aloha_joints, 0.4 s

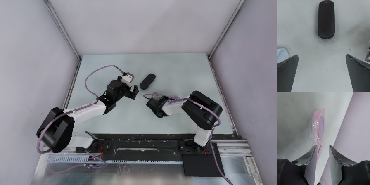R joints 49 106 44 -16 63 -14, 288 -211 41, 74 -51 -45, 37 -25 90, 20. L joints -34 80 37 20 0 1, 338 79 141, 77 -52 -37, -56 -83 -1, 84. Camera -122 12 854, 51 3 -86, 1 -100 -3
[-0.591, 1.394, 0.649, 0.353, 0.005, 0.013, 1.00, 0.861, 1.852, 0.771, -0.283, 1.094, -0.248, 0.24]

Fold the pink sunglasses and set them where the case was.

[-0.591, 1.394, 0.649, 0.353, 0.005, 0.013, 1.00, 0.849, 1.624, 1.002, -0.824, 0.839, -0.184, 0.25]
